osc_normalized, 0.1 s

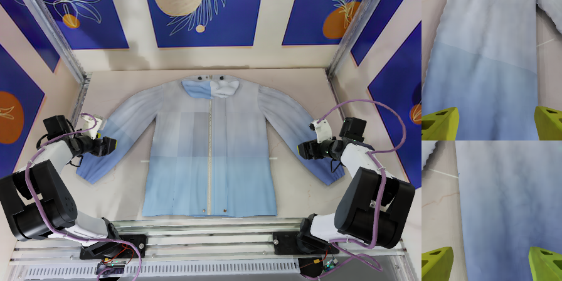R 321 -369 67, 58 23 -79, 32 -95 -4, 58. L 358 373 84, 64 -29 -71, -41 -91 1, 59. Camera -116 -7 857, 51 0 -86, -2 -100 -1

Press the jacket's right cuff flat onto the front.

[0.011, -0.017, -0.003, 0.000, 0.000, 0.000, -0.25, 0.000, 0.000, 0.000, 0.000, 0.000, 0.000, -0.28]
